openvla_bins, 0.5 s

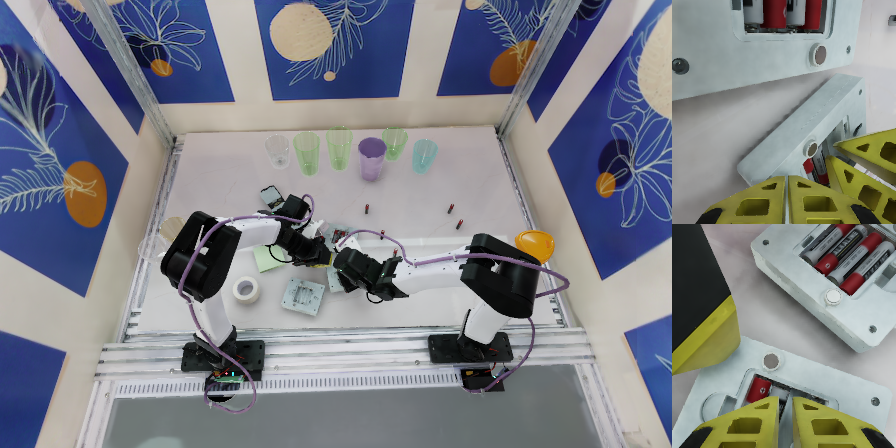R 27 122 1016, -34 -6 94, 86 -42 29, 6. L -22 109 1024, 67 48 56, 72 -22 -66, 0. Camera 971, -1 -52 -86

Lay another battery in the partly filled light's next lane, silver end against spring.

132 115 105 128 130 130 13 128 128 128 128 128 128 0
